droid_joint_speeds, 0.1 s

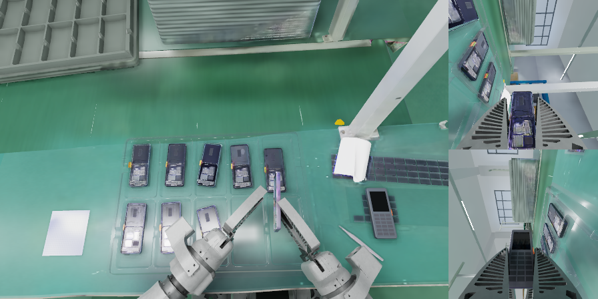R joints -111 1 0 -110 84 -35 8, 509 -4 111, 83 56 -1, -1 0 -100, 50. L joints 100 -3 -17 -103 -85 57 -6, 533 51 112, 76 -65 -2, 0 -3 100, 56. Camera 383 89 732, 39 7 -92, 5 -100 -5

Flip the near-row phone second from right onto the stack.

[-0.04, -0.40, 0.30, -0.51, -0.18, -0.12, -0.50, 0.66, 0.39, -0.06, -0.01, -1.13, 0.21, -0.09, 1.01, 0.54]
